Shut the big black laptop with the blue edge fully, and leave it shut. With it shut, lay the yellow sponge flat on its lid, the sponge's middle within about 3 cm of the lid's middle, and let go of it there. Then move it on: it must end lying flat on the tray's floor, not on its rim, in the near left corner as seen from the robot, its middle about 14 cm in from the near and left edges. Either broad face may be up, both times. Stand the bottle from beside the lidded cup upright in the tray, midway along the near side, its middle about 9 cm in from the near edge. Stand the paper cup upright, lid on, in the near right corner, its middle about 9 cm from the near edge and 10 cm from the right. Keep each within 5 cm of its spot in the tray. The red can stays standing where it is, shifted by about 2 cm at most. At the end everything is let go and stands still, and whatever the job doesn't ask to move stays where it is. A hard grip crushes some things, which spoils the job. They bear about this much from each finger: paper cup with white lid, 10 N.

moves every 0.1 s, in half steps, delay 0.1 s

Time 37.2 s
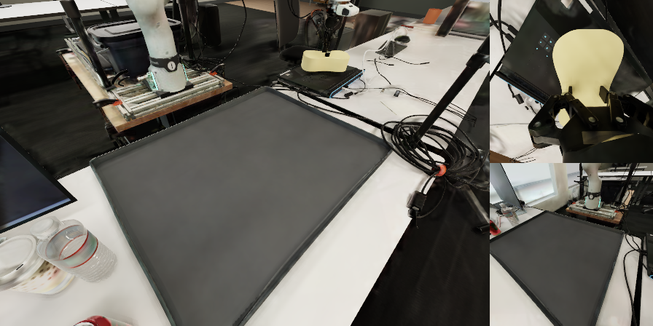C547 R609589522502600501507499600060e494496490

R486484505498500506490
R488500504498500506490
R488504504498500506490
R490504504
R494504504
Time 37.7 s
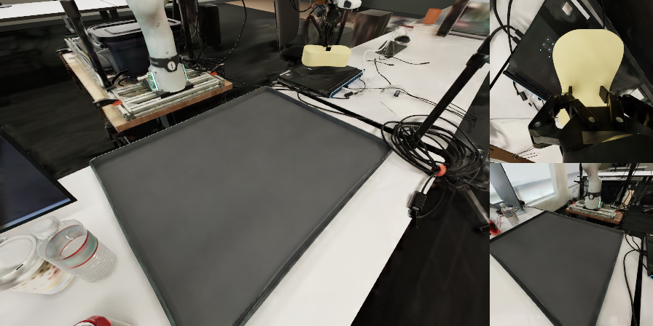C547 R608585522501600501507499600060e493494490

R498502502
hold
R506500498
R506502498
R506502498
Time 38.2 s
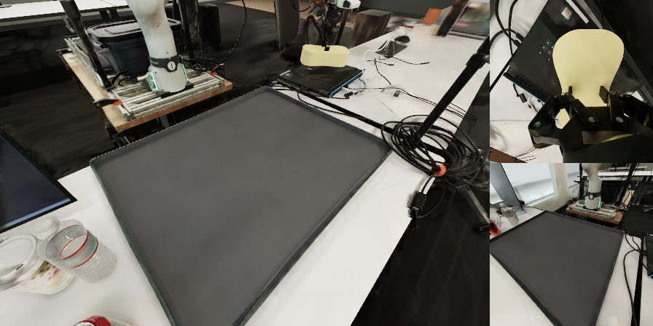C547 R607585523499600501507499600060e493494491

R504502498
hold
hold
hold
hold
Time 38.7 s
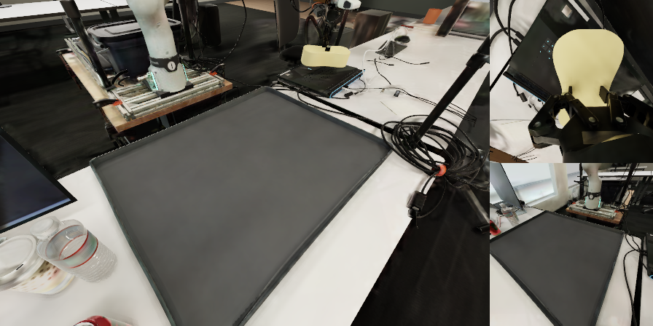C547 R608585522500600500507500600060e493494491

R481492483
R465484465
R446480444
R429474431
R421472425
R411476424
R403482424
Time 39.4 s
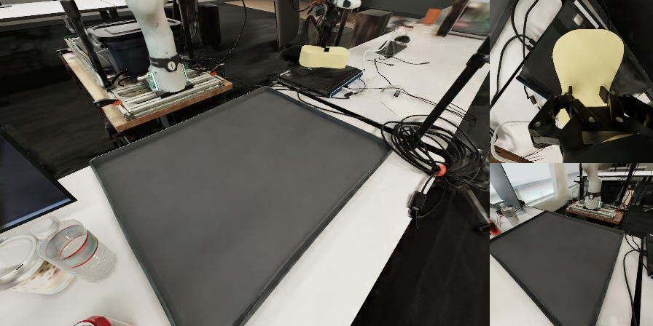C547 R603583513499600500508500600060e490486487

R403486432
R399490432
R399492432
R403492436
R403492434
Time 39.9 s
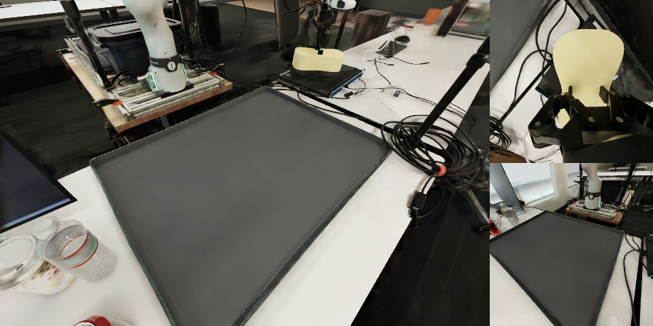C547 R591582500498600500509500600060e481473480

R403490434500496494490
R407490438500496494490
R407490436500496494490
R407490436502496494490
R411492440502496494490
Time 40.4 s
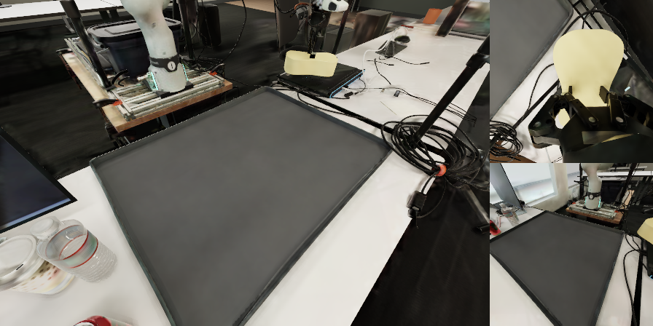C547 R578582487498600500508501600060e472464476

R409492438502496494490
R409492436500498494490
R414492441500498494490
R413490439500496494490
R411490440500496494490
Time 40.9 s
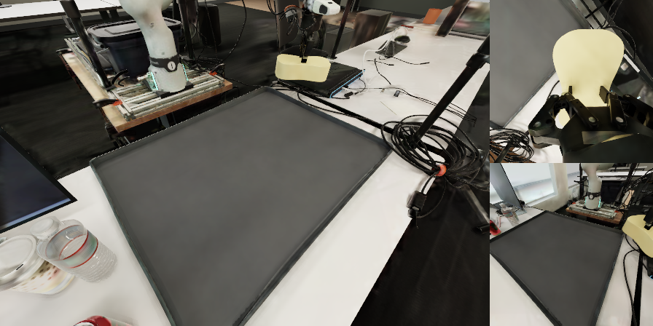C547 R566582474497600500509500600060e463457473

R416492441500496494490
R413492439500496494490
R413492439500496494490
R418492443498496492490
R418492441498496492490
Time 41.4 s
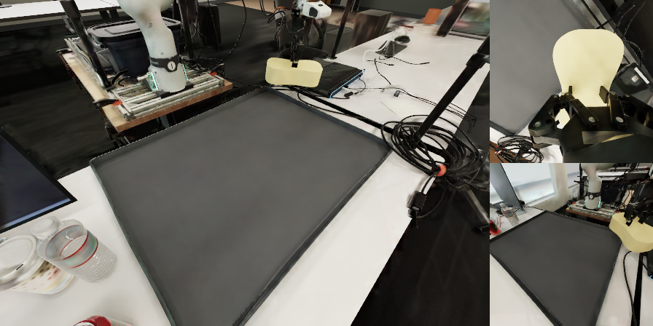C547 R554582461497600501508499600060e455453472

R416494441498496492490
R420494443498496494490
R420506443498496494490
R422516443498496492490
R428524449498496492490
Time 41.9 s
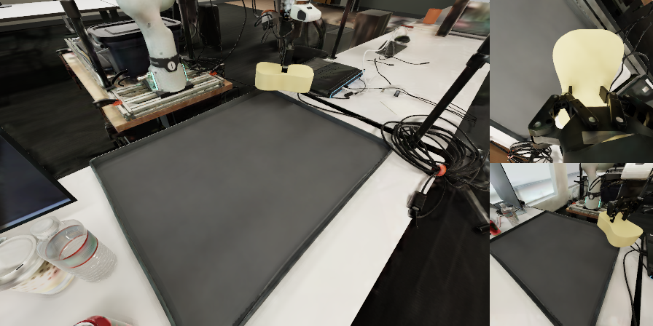C547 R542582449497600501508499600060e448449471

R434544457498496494490
R443558464498496494490
R453566472498496494490
R459578476498496494490
R465588475498496494490
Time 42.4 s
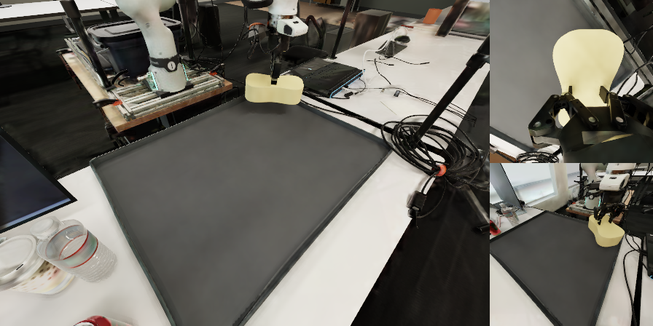C547 R531590440498600501509499600060e447450468

R469588477498496494490
R479576485498496496490
R488562494498494496490
R496542500498494496490
R498528502498494496490
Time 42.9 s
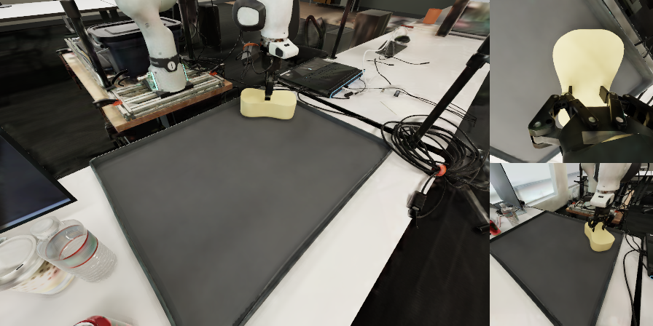C547 R527604436498600501510499600060e454453464

R500514502498494494528
R500508502498494496528
R500504502498494496528
R500504502498494496522
R498506502498494496513
